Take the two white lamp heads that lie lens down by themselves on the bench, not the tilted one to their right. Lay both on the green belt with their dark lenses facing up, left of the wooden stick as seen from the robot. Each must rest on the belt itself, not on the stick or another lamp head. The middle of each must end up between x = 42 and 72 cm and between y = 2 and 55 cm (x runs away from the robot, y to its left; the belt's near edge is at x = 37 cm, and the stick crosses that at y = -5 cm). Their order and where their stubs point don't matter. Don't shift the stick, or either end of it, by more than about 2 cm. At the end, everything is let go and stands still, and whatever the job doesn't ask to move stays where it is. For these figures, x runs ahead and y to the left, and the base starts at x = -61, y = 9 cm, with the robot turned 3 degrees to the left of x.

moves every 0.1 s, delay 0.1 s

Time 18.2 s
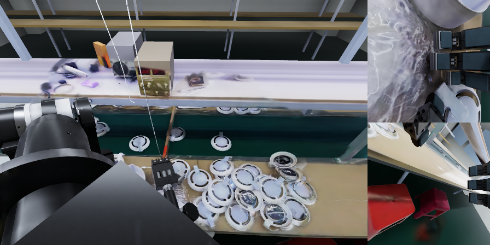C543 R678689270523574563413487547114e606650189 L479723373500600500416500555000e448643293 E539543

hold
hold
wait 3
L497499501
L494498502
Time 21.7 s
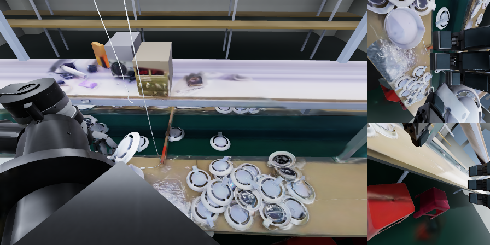C543 R678689270523574563413487547114e606650189 L432640347566575500482516597000e353591324 E539543

L500502502e500502498
L500508508501497501500e501504493
L499516516501493503500e502509487
L497523524501490504500e503512481
L494528531501487505500e504515476
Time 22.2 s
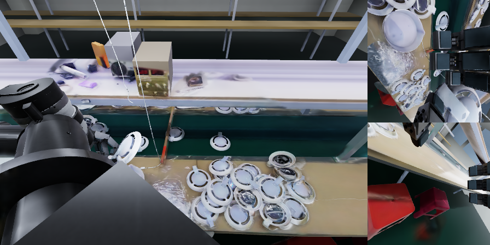C543 R678689270523574563413487547114e606650189 L432645351564577504475515596000e353594320 E539543

L491532538499483505500e507519472
L487534544497480504500e510522468
L482535547496479502500e514525466
L477535547494477500500e518527465
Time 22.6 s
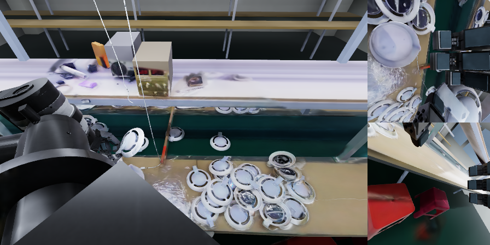C543 R678689270523574563413487547114e606650189 L427659368555582517451515586000e357602309 E539543

L474534546493476497500e523529465
L472532543492476493500e527530465
L472529538491476489500e531530467
L472526533491477485500e534529469
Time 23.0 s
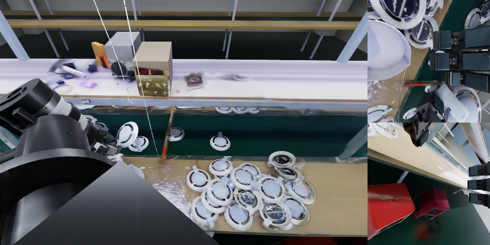C543 R678689270523574563413487547114e606650189 L416673387553581527427527562000e367614295 E539543

L475522528493479482500e537527472
L478517524494480480500e539525475
L482511520496482479500e540523478
L484505517499485478500e539519480
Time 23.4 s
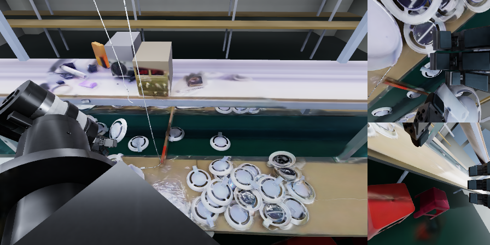C543 R678689270523574563413487547114e606650189 L405681398562569537422552535000e382625283 E539543

L486500514501487479500e537516483
L488496511503489481500e535513486
L489493509504491483500e531510489
L490491507505492485500e527508491
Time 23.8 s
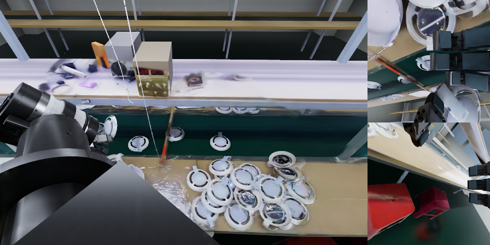C543 R678689270523574563413487547114e606650189 L400681403572548550435572524000e397631277 E539543

L492491505505494488500e522506494
L494493503503496492500e516504496
L496495502502498496500e509502498
L498498501e504501499
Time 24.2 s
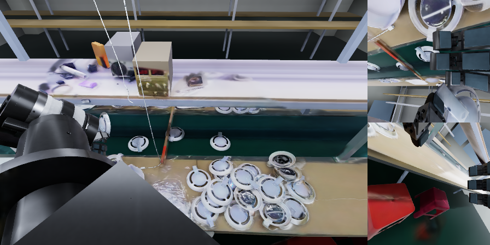C543 R678689270523574563413487547114e606650189 L396678405574534558445580524000e405634274 E539543

hold
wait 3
B501505499
B503509498
B504514497
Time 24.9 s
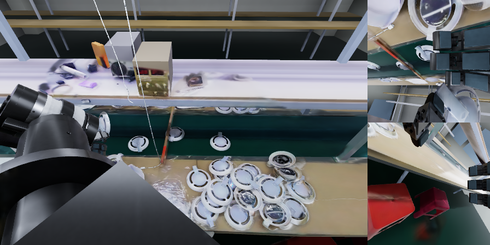C543 R678689270523574563413487547114e605650189 L396677406574533558445580524000e405634275 E539543

B506517496
B506518496
B506519496
B506519497
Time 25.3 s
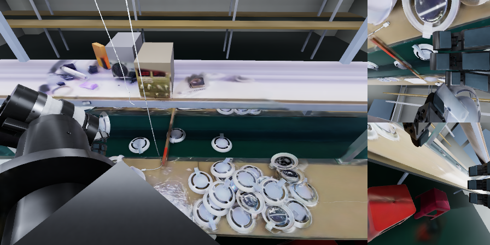C544 R677690264524574563414487549114e603650184 L398678406575533557445580525000e405635274 E539543

B506519496
B506519496
B506519496
B506519496
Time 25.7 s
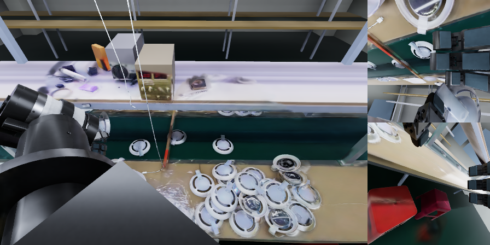C543 R679682271523574563413487548114e606643190 L398670409575533558445580525000e406627278 E539543

B506519496
B506519496
B506518495
B506518496
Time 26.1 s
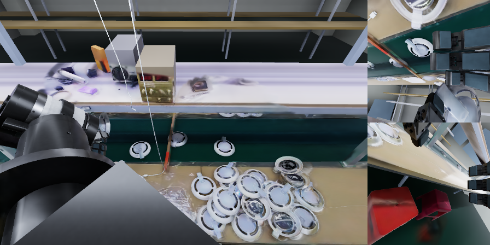C544 R678689266523574563413487548114e605650185 L397678404574533558445580524000e406634272 E539543

B506518496
B505519495
B505519496
B505519496
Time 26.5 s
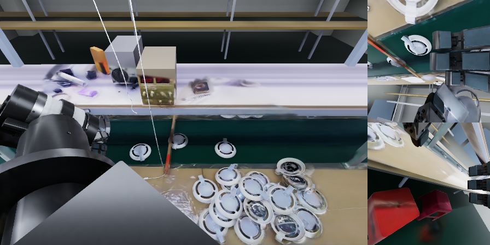C543 R679685267524574563413487548114e606646187 L399674407575533557445580525000e407631275 E539543

B506519496
B506519496
B506519496
B506519496
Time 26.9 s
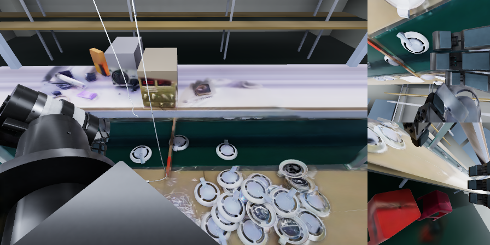C543 R679689269524574563414487549114e605650189 L399678409575533557445580525000e407634278 E539543

B506518495
B506518495
B506518496
B506519496
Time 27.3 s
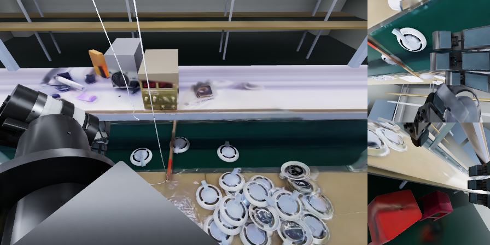C543 R677691269523574563413487547114e604652188 L396679406574533558445580524000e405636274 E539543

B506519496
B506519496
B506519496
B506519496
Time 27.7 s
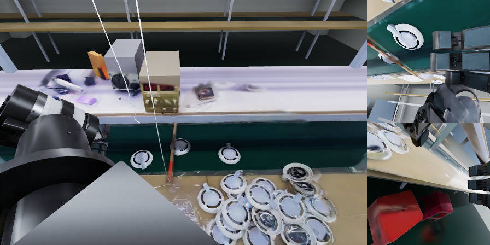C543 R678686266524574563414487549114e604646186 L398674407575533557445580525000e406631276 E539543

B506519495
B506519496
B505519496
B505518496
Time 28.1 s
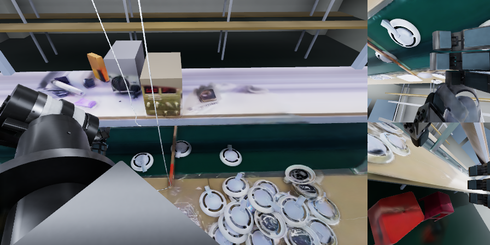C543 R680688269523574563413487548114e607649189 L399677407574533558445580524000e408633276 E539543

B505518495
B506518495
B506519496
B505514497
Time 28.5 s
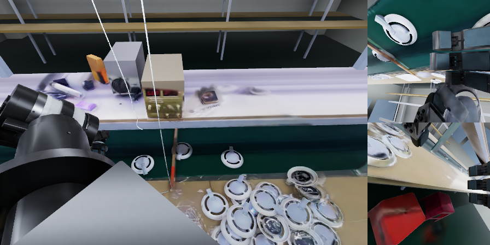C543 R680687270523574563413487547114e608648188 L398675406574533558445580524000e408632274 E539543

B503510498
B501505499
hold
hold
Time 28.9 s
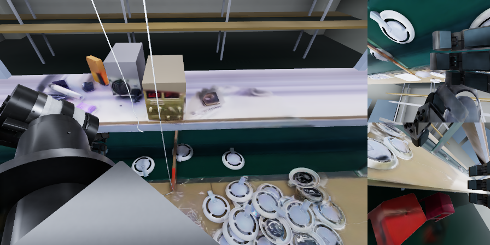C543 R677687269523574563413487548114e604647188 L396675407575533558445580525000e404632276 E539543

hold
L501500500500500499500e500500500
L503502501500500496500e499500501
L505504503501500493500e497501503
L507506505501499490500e496502505
L510507507501499487500e494502507
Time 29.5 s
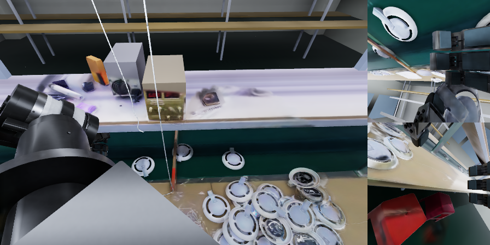C543 R677687269523574563413487548114e604647188 L397676408576527558451584525000e404632277 E539543

L511508508502499484500e493502508
L512509509502499482500e492502509
L513509510502499480500e491502510
L513508511503498477500e490502512
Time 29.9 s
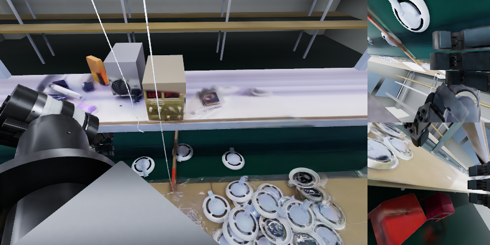C543 R677687269523574563413487548114e604647188 L402680412579503561475593527000e401633281 E539543

L513507513503496475500e490503513
L512505514502495474500e490503515
L511504514502495472500e489502515
L508503515502494471500e489502516
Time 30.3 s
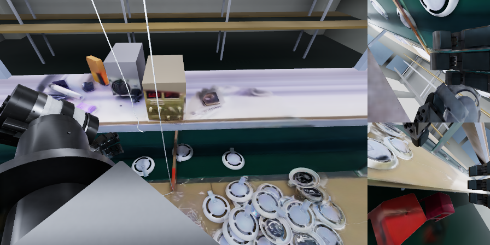C543 R677687269523574563413487548114e604647188 L407683417572476565506595530000e397634286 E539543

L506502516502492471500e489502517
L503501517502491470500e489502518
L501501518501491470500e489501518
L498500518501490470500e489501519
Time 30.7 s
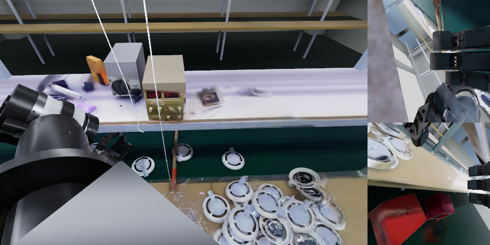C543 R677687269523574563413487548114e604647188 L409684423546447571542584535000e392635293 E539543

L496500518501489470500e489500519
L494500518500488470500e490500519
L492500518499487471500e491500519
L490501518499487472500e491500519
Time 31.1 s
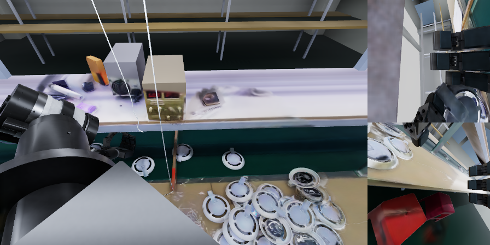C543 R677687269523574563413487548114e604647188 L405684432501435576568556547000e388635301 E539543

L489502517499487473500e492499518
L488502516499487474500e493499517
L488502515499488475500e493498517
L489503514499488477500e493498516
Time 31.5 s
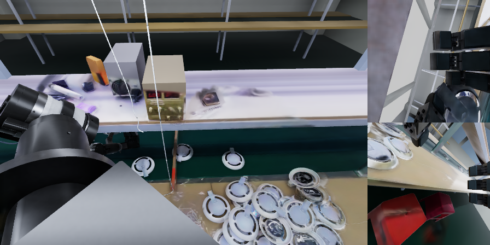C543 R677687269523574563413487548114e604647188 L401685438466442574574532559000e385635308 E539543

L489503513498488479500e495498516
L490503512498489481500e496498514
L491503510498490482500e496498512
L492503509499492485500e496498511
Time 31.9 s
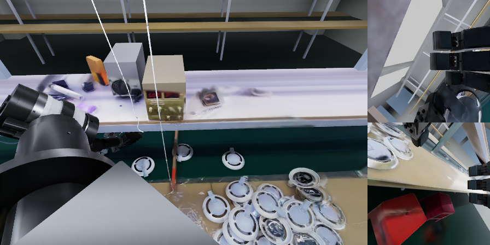C543 R677687269523574563413487548114e604647188 L396687442439458567570511571000e383634314 E539543

L494502508499493487500e497498509
L495502506499494490500e498499507
L497501504499496493500e499499505
L498500502500497496500e499499503
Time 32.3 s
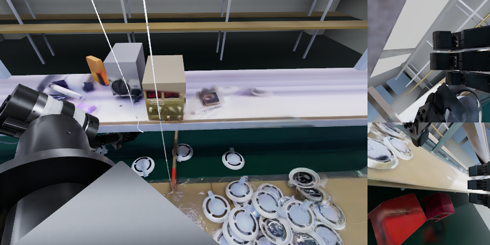C543 R677687269523574563413487548114e604647188 L393688445425472560563501578000e382634318 E539543

Le500500501
hold
hold
hold
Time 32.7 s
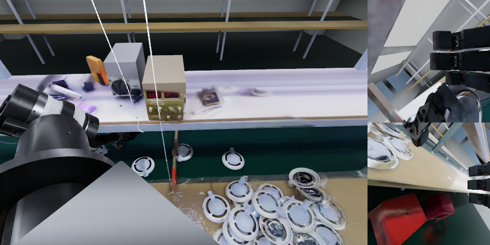C543 R677687269523574563413487548114e604647188 L393688446424473559562500579000e382634318 E539543

hold
L504503497499500499510
L508507495498500498510
L509508494498500497500
L509508493498501497500e497497500
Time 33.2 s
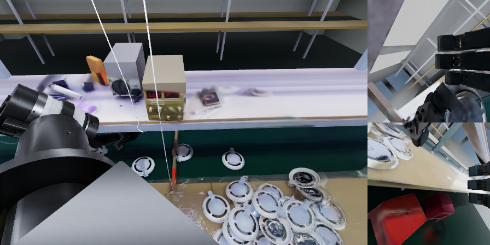C543 R677687269523574563413487548114e604647188 L395690445424475560562500579012e382634318 E539543

L509508493498501498500e496497500
L509508493498500498500
L509508493498500497500
L506505496
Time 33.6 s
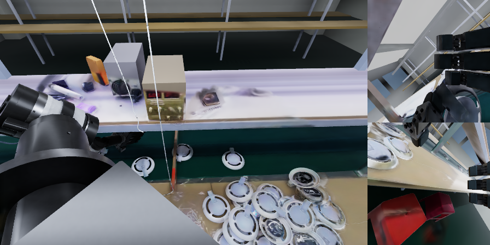C543 R677687269523574563413487548114e604647188 L400693442424478562563499577011e382634317 E539543

L506506495496499495500
L508507493493499492500
L509508492492500491500
L506506494495500494500
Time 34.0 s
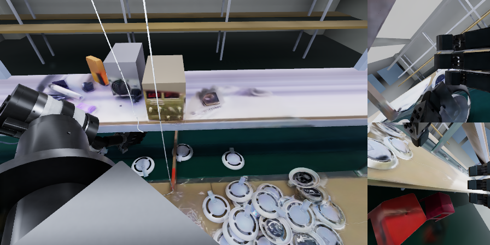C543 R677687269523574563413487548114e604647188 L403695440423488563563499577011e381634318 E539543

L506507494494500492500
L508508493492500490500e490492507
L508508493492499490500e490492508
L507508493492499490500
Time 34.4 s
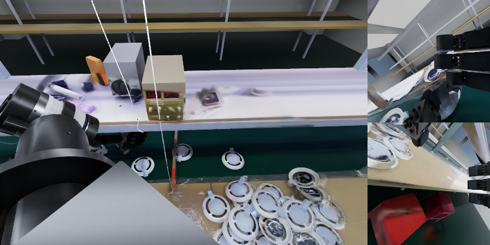C543 R677687269523574563413487548114e604647188 L406698437422504563563499578011e379632319 E539543

L507509494491500489500
L505508495492500491500
L505508496493500490500
L507510495491500488500
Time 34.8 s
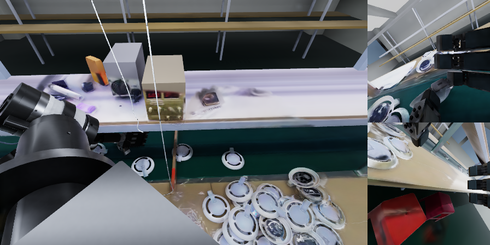C543 R677687269523574563413487548114e604647188 L408702434424523561563500578011e377631322 E539543

L506508495492500491500e495495510
L506507496493500491500e495495511
L507509495492500489500
L505508496493500491500
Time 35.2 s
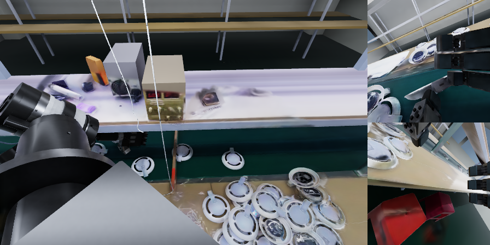C543 R677687269523574563413487548114e604647188 L410707432429543556562500578011e377630327 E539543

L505509497493500491500
L505511497491500489500
L505509497492500490500
L505508498494500491500
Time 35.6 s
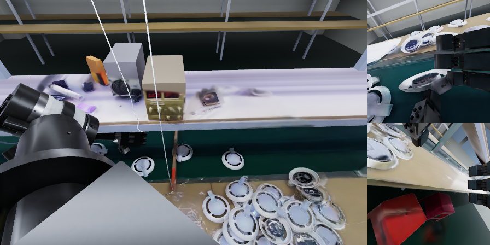C543 R677687269523574563413487548114e604647188 L412711431436557551562500578011e378630331 E539543

L505509497494500492500
L504509498493500492500
L504506499495500493500
L505502498498500497535
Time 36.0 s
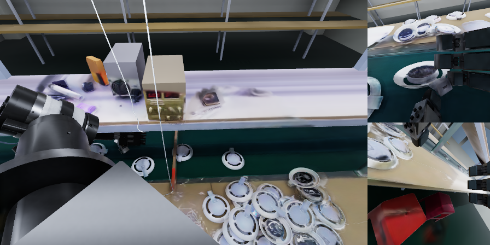C543 R677687269523574563413487548114e604647188 L414715430444569545562500578011e381631336 E539543

L506501496499500499535
L506501496500500500511
L505501496
L505500496
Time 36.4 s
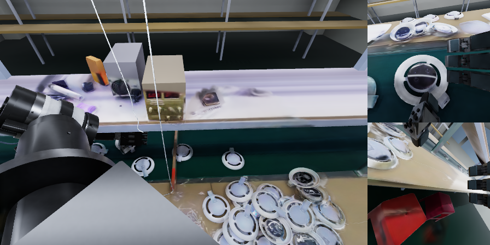C543 R677687269523574563413487548114e604647188 L416715429444569546563499578045e382632336 E539543

L504500496
L502500498
L504493496
L507485494
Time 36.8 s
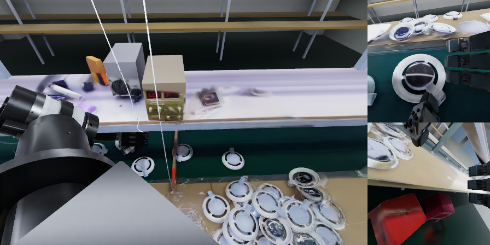C543 R677687269523574563413487548114e604647188 L418714427444569546563499578045e381632335 E539543

L504490496
L500498499
hold
hold
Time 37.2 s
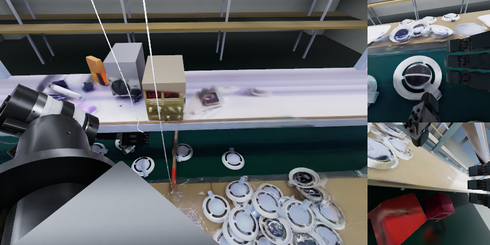C543 R677687269523574563413487548114e604647188 L420711426445569546563499578045e380632331 E539543

hold
L514490501503496496500
L529479502507493493500
L535476501508491492500
L535476501508491491500
L535476501508491491500
